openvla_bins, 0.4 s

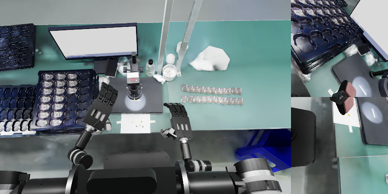R 128 185 1359, -87 -35 34, 46 -38 80, 117, tips -37 85 166, 68 209 226, 65 237 201, 67 256 169. L -241 80 1251, 66 0 75, 32 90 -29, 118, tips -32 -92 165, 54 -217 211, 51 -244 186, 49 -262 153. Camera 1466, 1 -34 -94

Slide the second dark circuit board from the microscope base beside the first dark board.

127 135 123 128 127 126 255 128 128 128 128 128 128 128 128 128 128 128 128 128 128 128 128 128 128 245 128 128 128 128 128 128 128 128 128 128 128 128
